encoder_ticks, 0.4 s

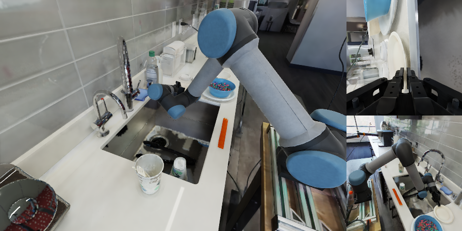R joints -200 -35 98 -176 -152 -207, 596 -308 23, -13 -90 -43, 5 42 -90, 5. Camera 306 551 532, 28 -74 -61, -92 -39 5
-229,1647,3160,42,314,-306,5

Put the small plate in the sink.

-218,1604,3174,89,309,-283,0
